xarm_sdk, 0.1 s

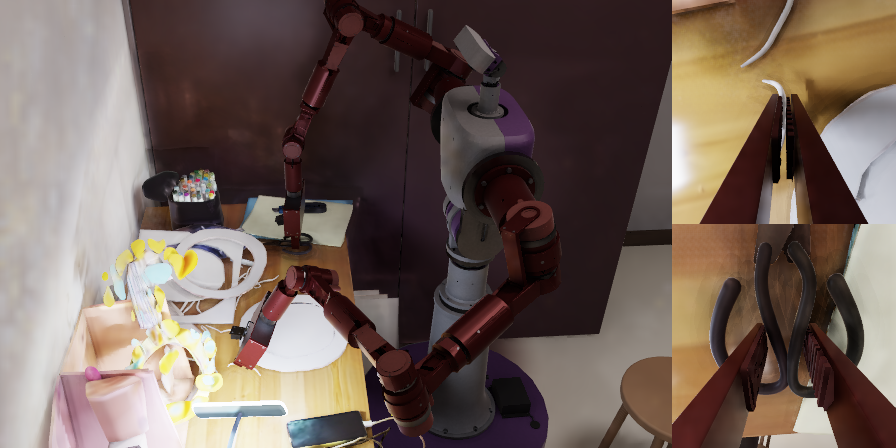R 427 -239 26, 0 0 -100, -15 -99 0, 24. L 585 217 29, 44 -14 -88, -28 -96 1, 2. Camera 501 1496 1272, -9 -82 -56, -99 11 0
right.set_servo_cartesian([427.2, -238.7, 26.3, 179.8, 0.1, -8.8])
right.set_gripper_position(221)
left.set_servo_cartesian([585.4, 217.4, 29.3, 179.2, -27.8, -15.9])
left.set_gripper_position(18)

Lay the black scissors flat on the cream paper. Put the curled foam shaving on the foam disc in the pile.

right.set_servo_cartesian([426.8, -239.6, 37.4, 179.8, 0.1, -8.7])
right.set_gripper_position(0)
left.set_servo_cartesian([583.3, 217.5, 42.3, 179.3, -28.3, -15.9])
left.set_gripper_position(0)
